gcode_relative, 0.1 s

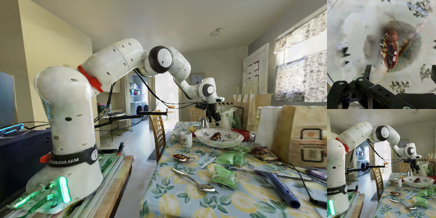R 701 407 147, 17 6 -98, -6 100 5, 88. Camera 276 -375 347, 6 99 -9, 100 -6 -3

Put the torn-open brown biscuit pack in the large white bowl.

G91 G1 X0.0 Y0.0 Z0.0 A0.0 B0.0 C0.0 S87.4
